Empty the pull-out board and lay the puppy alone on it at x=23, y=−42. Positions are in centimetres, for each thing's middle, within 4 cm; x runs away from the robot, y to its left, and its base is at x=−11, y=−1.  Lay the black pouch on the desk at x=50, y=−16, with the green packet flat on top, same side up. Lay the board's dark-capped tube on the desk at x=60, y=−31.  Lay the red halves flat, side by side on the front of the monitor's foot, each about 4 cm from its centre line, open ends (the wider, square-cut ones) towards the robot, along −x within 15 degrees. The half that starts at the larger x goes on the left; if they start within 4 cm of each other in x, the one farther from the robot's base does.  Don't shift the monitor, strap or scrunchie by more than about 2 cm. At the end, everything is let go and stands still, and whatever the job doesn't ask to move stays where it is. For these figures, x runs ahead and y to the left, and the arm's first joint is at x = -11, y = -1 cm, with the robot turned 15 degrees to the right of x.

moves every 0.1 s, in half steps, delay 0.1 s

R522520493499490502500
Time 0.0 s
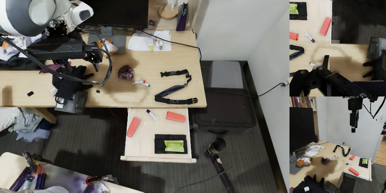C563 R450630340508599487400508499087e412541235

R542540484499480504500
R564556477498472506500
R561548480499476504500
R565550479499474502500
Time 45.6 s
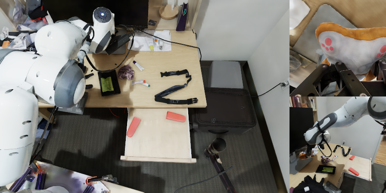C563 R446703441486590541423516439043e436595312

R480488484
R483494494
R491490501
R496486505
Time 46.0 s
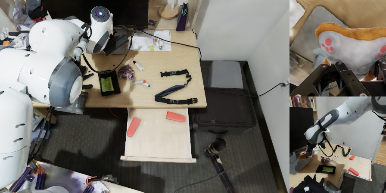C563 R444702438485590540423515438043e436590310

R502486505
R502490505
R501496503
hold
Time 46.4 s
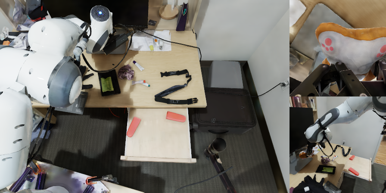C563 R444700438485590541423515438043e436589310

R498504499
R500504500
hold
hold
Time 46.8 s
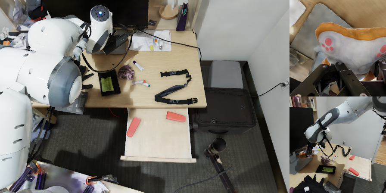C563 R444700438485590541423515438043e436589310

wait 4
R514502480493516506490
R529504455488530510490
R543504435481544512490
R550500418478550513490
R548496411476554512490
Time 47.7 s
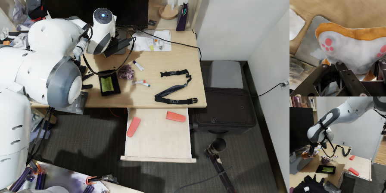C563 R448702434485591539415509448043e436587309

R541492406476556512490
R538492403474556512490
R535492404475556510490
R535492404477556511490
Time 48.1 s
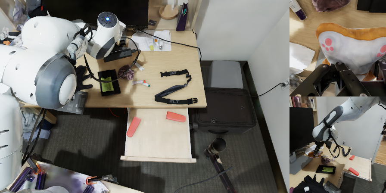C563 R456703423489593534404499472043e435581306

R535492406477556511490
R535492406478558509490
R537492407478558509490
R534490408480558508490
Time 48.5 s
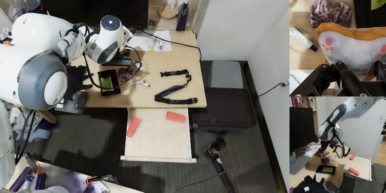C563 R464703411494596527400493500043e433576303

R533490410480558508490
R533490410481558506490
R533490410483558506490
R533490412483560505490
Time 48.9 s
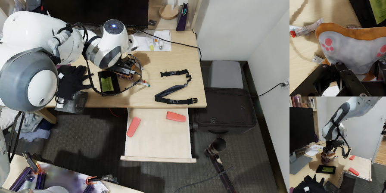C563 R471704399498598521404492528043e431572300

R533492412483560505490
R532492414483560505490
R531492416484558503490
R531490416485558501490
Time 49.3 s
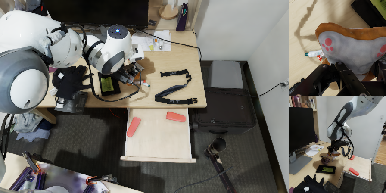C563 R478704386501599514417493555043e429569298

R531490417487560501490
R531490417487560500490
R532490418487560500490
R532490418488558498490
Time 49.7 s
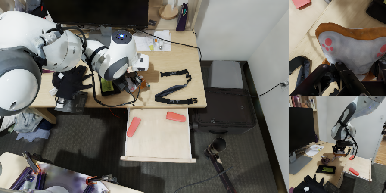C563 R485705375505600508436497576043e427567297

R532490418488558498490
R532490420489558496490
R534490421488560493490
R534490421488560493490
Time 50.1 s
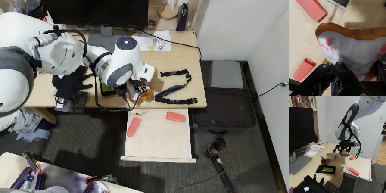C563 R492706363508600502460501592042e426565296

R535490423488558491490
R537496424491558490490
R537500424489556490490
R539510425490556488490
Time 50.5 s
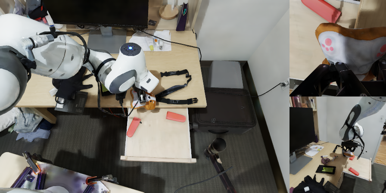C563 R499706351511599496489505599042e424565296

R542518428490556486490
R542528432491558484490
R545536436492558482490
R545546442492558480490
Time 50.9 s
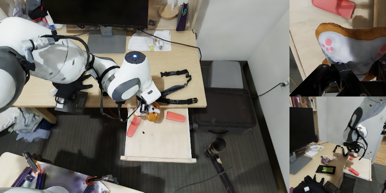C563 R504708339513599489517509598042e424566297

R547552447493556478490
R547558453494556476490
R548560456495554475490
R549564459495554473490
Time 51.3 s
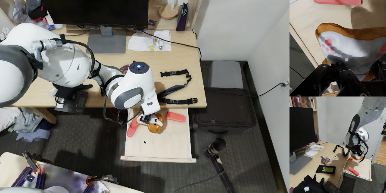C563 R509716328515597482545509589042e423572302

R551564461495554473490
R546568472496544475490
R543566486497530480463
R537562497497520484473e514572537
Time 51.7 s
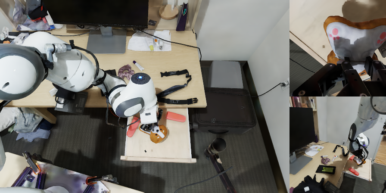C563 R513725319519595476566505575026e423581308

R531552507498514489474
R525548513501510492474
R523542519502506494474
R520538520
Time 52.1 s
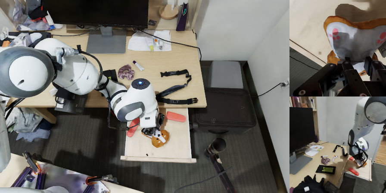C563 R515732317522594473571503570025e424588312

R518534521
R516530521
R515524523
R513526522
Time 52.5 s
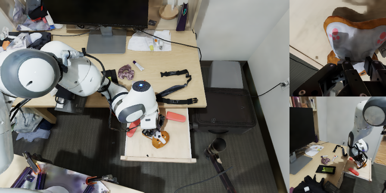C563 R516735316522594473572503570025e426590313

R513528522
R513532522
R513532522
R513532522
R513532522
R511532523
R511532523
R511532523
R511532523501500496540
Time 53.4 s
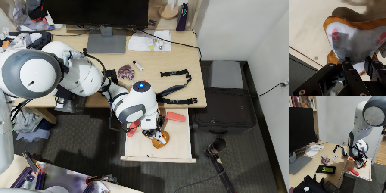C563 R516736316522594474572503569026e426591313

R511532523501500498540
R511532523501500498540
R512526519499502497540
R515516516500502496540
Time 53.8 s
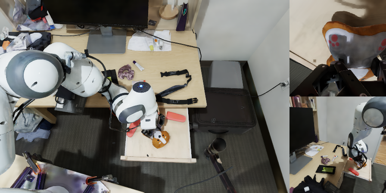C563 R516738317522594474572503570049e427592313

R510506512501500498533
R505498508501500498523
R501494503502500501513
R498492499
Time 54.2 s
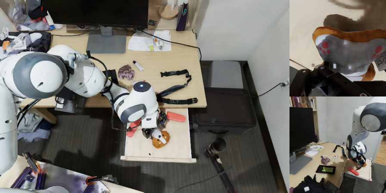C563 R518741319523594473572502569085e427596315

R496492499
R496492499
R494492500
R494492500
R494492500
R494494498
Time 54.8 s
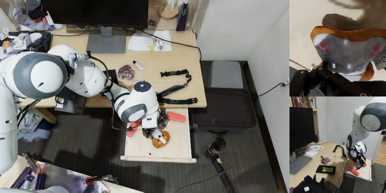C563 R518740320523594474572501569087e428596315

R493496495
R494498493
R496498494
R497500497
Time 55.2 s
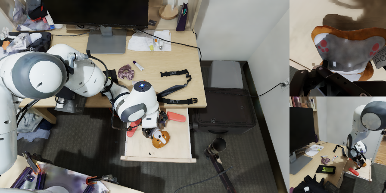C563 R518740320523594474573501569087e428595314

hold
hold
hold
hold
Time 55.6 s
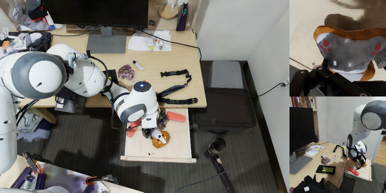C563 R517740319523594474572502569087e428594314

hold
R495476507
R489452513
R479416522498502499500
R469388527498504499500
R461398526499522502478
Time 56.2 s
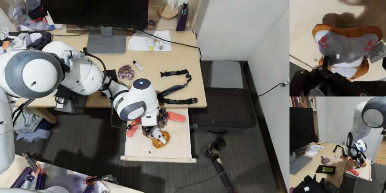C563 R517734322524594475571501570087e426591313

R456420522503538503478
R454452519503548503482
R458474521504554501493
R459486525502556501500
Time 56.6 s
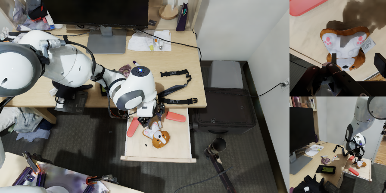C563 R511723326517595475581501559065e420583310

R459492536503558499500
R462494544503558499500
R463496548501558498500
R466496547499558497500
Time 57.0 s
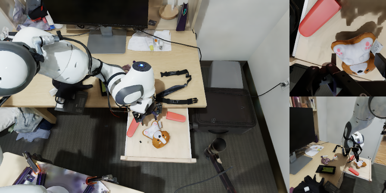C563 R504722329509596473594501535066e418582310

R467500548497560497500
R470502546495560496500
R470506546493558495500
R472510547491558497500
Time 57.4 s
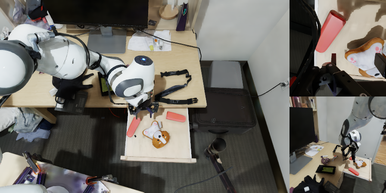C563 R498721334499596473600503508066e417582310

R472514547489558496500
R476526540487556495500
R482536532487556495500
R490546520488544493500
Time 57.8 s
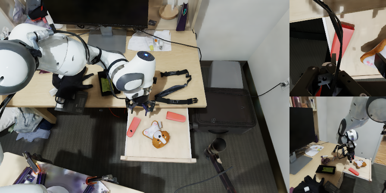C563 R492721339490595472598504480066e416585311

R498548510489532494500
R504546508491522495500
R504542508492516497500
R503536510494514498500
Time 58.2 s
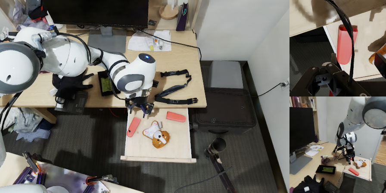C563 R490726339488595470594501467066e416589314

R502534511496512499500
R500532513496512499500
R500534513496512499500
R501528513496510499500
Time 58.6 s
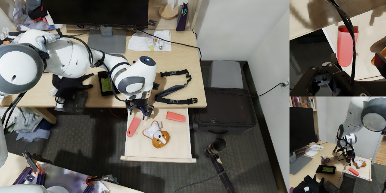C563 R490729338487594469593501463066e417592314

R503524514496508499500
R503520514497506497500
R503516516497506497500
R503516516497506497500
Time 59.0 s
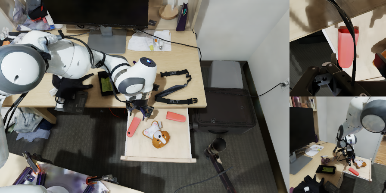C563 R490730337486594469593501462066e417593315

R503516516497506497500
R501514513
R504512508
R503506503
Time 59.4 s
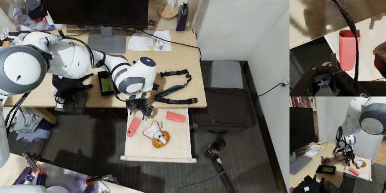C563 R490732339486594469592500460066e417595316

hold
R503494499
R501492498
R501492498
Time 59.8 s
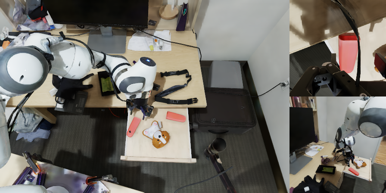C563 R490733340486594468591499460066e417597316

R496494499
R496496499
R494498498
R497498497
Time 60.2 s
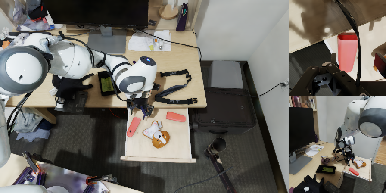C563 R491732340487594468591499460066e417597316

R497498497
R497498497
R497498497
R489520490
R482542485
R481556482
R487566482
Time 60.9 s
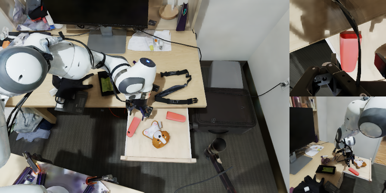C563 R489734339485594468591500458066e416597317

R497564484
R503558486
R507546492
R510536497
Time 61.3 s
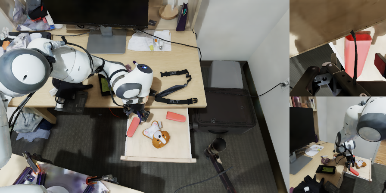C563 R486741336485593467591500458066e416600318

R512526502
R513520505
R513516505504496500500
R512516507504496500500
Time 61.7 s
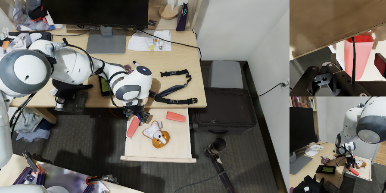C563 R486743335485593467591499458066e416602318

R512516507
R511514506
R507510505503498499460
R504506506502500501460
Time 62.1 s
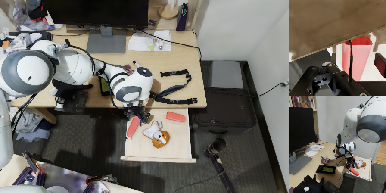C563 R487745335486594468591500459064e417602318

R502502505502500501460
R500502504500500500460
R501500503500500500460
R500502500500500500460
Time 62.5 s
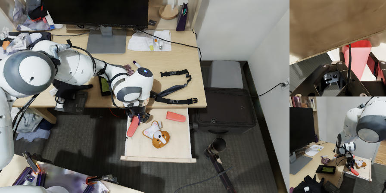C563 R487745336486594469591500459041e418602318

R499500497500500500460
R499500497
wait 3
R498480499
R498458499
R496422505
R491386512
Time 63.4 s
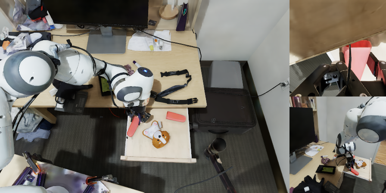C563 R488744336487594469591500459041e417601318

R478358524
R465344532
R463378518496502505490
R466418500494504504490
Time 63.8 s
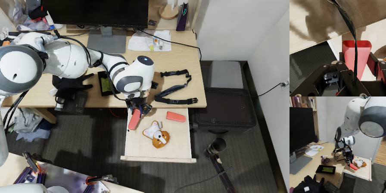C563 R489729342488595471592500461041e414595316

R475454482493506502490
R481476472491506501490
R485480471491504501490
R485480477493504502490
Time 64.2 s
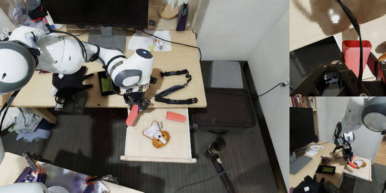C563 R487724344487595471592501461041e413590314

R487478484
R488480493
R492484497
R496490500
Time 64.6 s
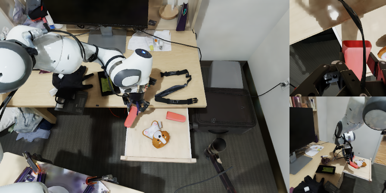C563 R485722341486594468591500459041e412589313

hold
hold
R503506499
R504506501
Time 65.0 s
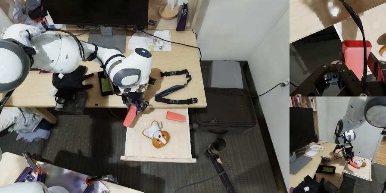C563 R485721341485594469591501459041e412587312

R504506501
R504506501
R504506501
R504506501
R504506501
R504506501
R500490513506484502490
R496476522511468506490
R494462534515454510490
R488448543519450511490
R486442550523448513490
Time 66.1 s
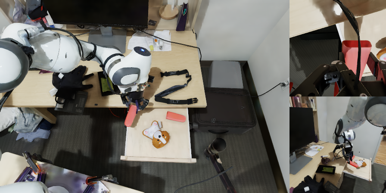C563 R484719343486594470596505472041e412586312

R483440551523446513490
R479444550523446513490
R477450551523446513490
R474458552524444511490
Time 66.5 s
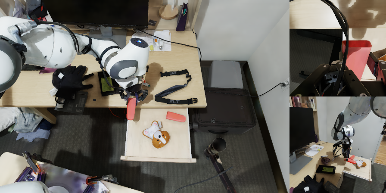C563 R483712350488596475599512498041e412580309

R474462552522444510490
R474468552522444510490
R474470554523444508490
R477474557521444508490
